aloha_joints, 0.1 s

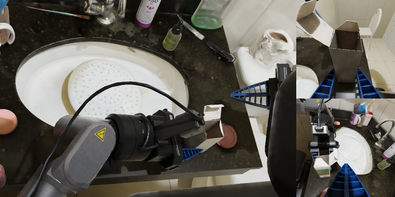R joints 5 -82 -1 -114 43 -54 -2, 322 -190 152, 21 85 -49, 97 -13 20, 0. L joints -12 15 -30 -108 -109 -57 -29, 269 -133 33, 8 -94 -33, -100 -8 -1, 39. Camera 27 209 721, 43 -31 -85, -14 -95 27
[-0.210, 0.269, -0.528, -1.893, -1.897, -0.997, -0.512, 0.39, 0.081, -1.428, -0.024, -1.983, 0.759, -0.951, -0.033, 0.00]

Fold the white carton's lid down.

[-0.210, 0.269, -0.528, -1.893, -1.896, -0.997, -0.512, 0.34, -0.064, -1.395, 0.125, -1.966, 0.810, -0.921, 0.005, 0.00]
